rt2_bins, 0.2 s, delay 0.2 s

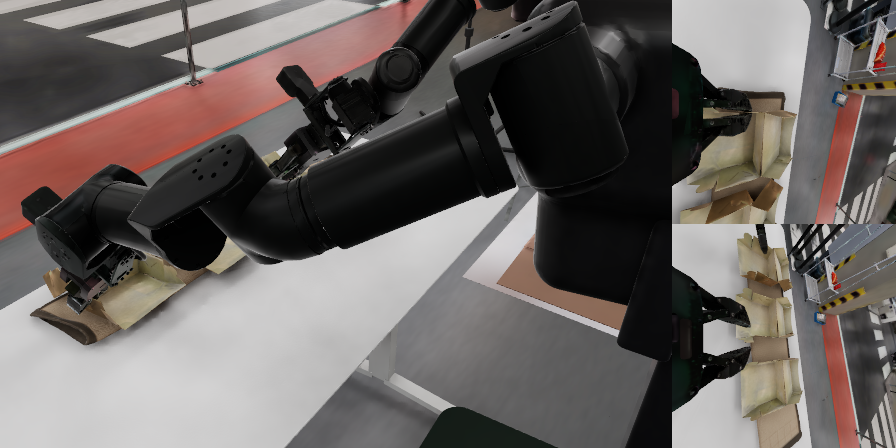R 553 -100 143, 66 6 -75, -9 -98 -16, 39. L 689 248 46, 55 -17 -82, -4 -98 17, 2. Camera -95 757 737, 43 -73 -54, -86 -51 0

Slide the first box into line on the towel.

0 128 128 128 128 128 128 147 121 127 126 127 127 124 255
